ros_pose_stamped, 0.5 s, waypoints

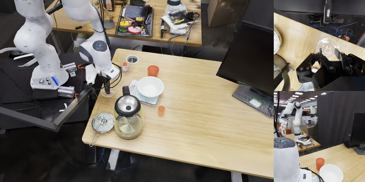R 307 -113 30, 0 0 -100, -3 100 0, 51. Camera 382 -863 974, 8 60 -79, 99 -13 1
pose: {position: {x: 0.3069, y: -0.1126, z: 0.0300}, orientation: {x: 0.015, y: -1.000, z: -0.002, w: 0.002}}
gripper: {position: 0.0515}

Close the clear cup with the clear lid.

pose: {position: {x: 0.3065, y: -0.1120, z: 0.0343}, orientation: {x: 0.015, y: -1.000, z: -0.001, w: -0.001}}
